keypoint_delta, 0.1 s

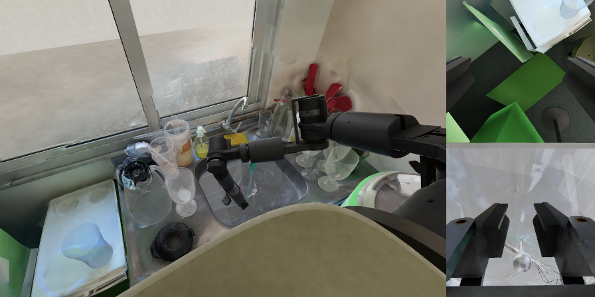R 77 802 462, 27 94 21, -61 0 79, 24. L -573 320 60, -14 96 24, 97 18 -15, 78. Base. Head -32 46. Camera 730, 1 72 70, 100 -1 0

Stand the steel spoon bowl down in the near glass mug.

R500502500502500496497500503 L500500500500499500500500500 B500500500 E501500
